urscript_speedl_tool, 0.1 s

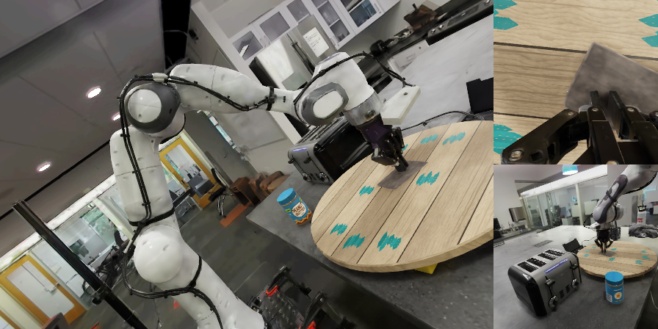R 243 361 675, 2 100 5, -84 5 -55, 15. Camera 432, -12 15 98, 78 62 0

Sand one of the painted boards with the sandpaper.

speedl(in_tool([0.016, 0.043, -0.001, -0.01, 0.02, 0.04]), a=5)
rq_move(213)
